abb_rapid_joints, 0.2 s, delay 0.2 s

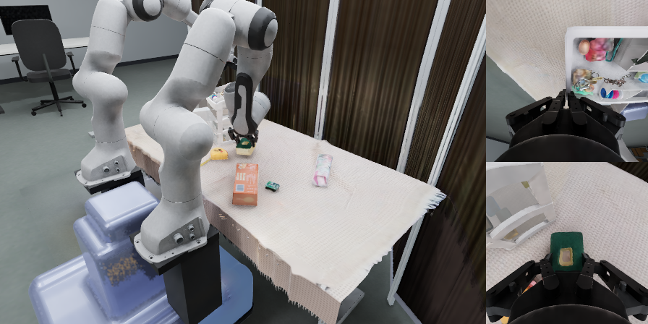R joints -3 32 23 -126 -94 173 31, 505 22 41, 37 18 -91, 49 -87 3, 56. L joints 7 23 -3 -97 12 99 -21, 561 338 221, -36 15 -92, -40 -92 0, 5. Camera -357 -892 650, 59 64 -49, 73 -68 0
T_ROB_R: MoveAbsJ [-3.5,32.0,22.5,-126.4,-94.2,173.2,31.3], vmax, fine, tool0;
T_ROB_R: g_MoveTo 55.6;
T_ROB_L: MoveAbsJ [6.8,23.0,-2.9,-97.2,11.8,99.2,-21.3], vmax, fine, tool0;
T_ROB_L: g_MoveTo 5.0;

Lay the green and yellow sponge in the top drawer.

T_ROB_R: MoveAbsJ [-3.4,14.9,27.0,-137.8,-82.5,173.1,14.9], vmax, fine, tool0;
T_ROB_R: g_MoveTo 15.4;
T_ROB_L: g_MoveTo 0.0;
